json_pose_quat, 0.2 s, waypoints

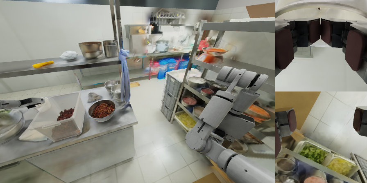R 360 -452 60, 1 -1 -100, 66 75 0, 101. L 742 958 72, 71 38 -59, -47 88 0, 16. Base. Camera 54 -1 682, 82 1 -58, 0 -100 -1
{"right": {"position": [0.360, -0.452, 0.060], "rotation": [0.005, 0.356, 0.935, -0.004], "gripper": 0.101}, "left": {"position": [0.742, 0.958, 0.072], "rotation": [0.439, -0.214, 0.866, 0.109], "gripper": 0.016}, "base": [0.000, 0.000, 0.000]}

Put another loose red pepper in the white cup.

{"right": {"rotation": [0.005, 0.356, 0.934, -0.004]}, "left": {"position": [0.740, 0.957, 0.078], "rotation": [0.440, -0.215, 0.865, 0.108], "gripper": 0.015}}
